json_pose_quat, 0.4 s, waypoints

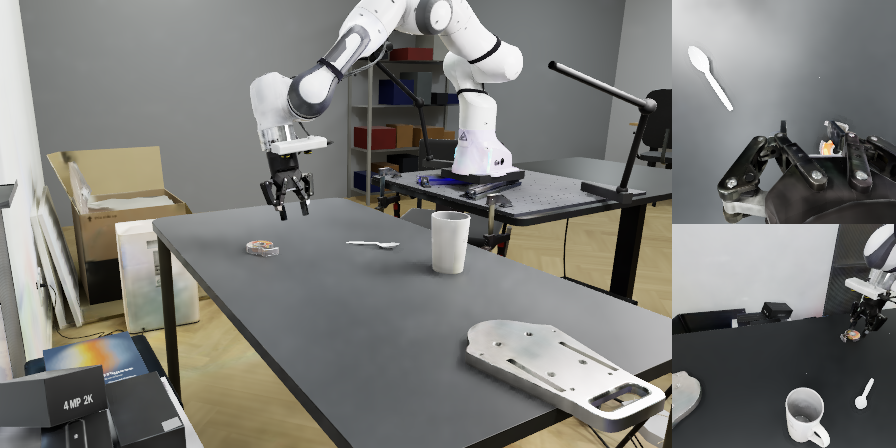R 677 53 95, -9 27 -96, 99 8 -7, 59. Camera 1274 1206 417, -51 -82 -26, -85 53 0
{"arm": {"position": [0.677, 0.053, 0.095], "rotation": [0.126, -0.675, -0.724, -0.068], "gripper": 0.059}}

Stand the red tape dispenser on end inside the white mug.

{"arm": {"position": [0.721, 0.044, 0.095], "rotation": [0.046, -0.713, -0.699, -0.023], "gripper": 0.058}}
